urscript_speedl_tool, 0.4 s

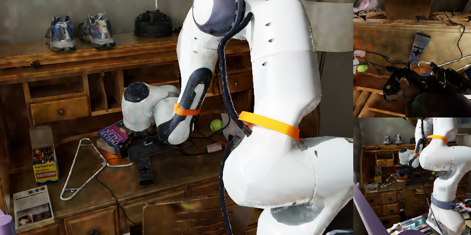R -129 626 1017, -5 88 48, -92 14 -36, 66. Camera 715, 0 43 90, 100 0 0

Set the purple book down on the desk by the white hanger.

speedl(in_tool([-0.040, 0.036, -0.007, 0.37, -0.15, -0.60]), a=5)
rq_move(56)
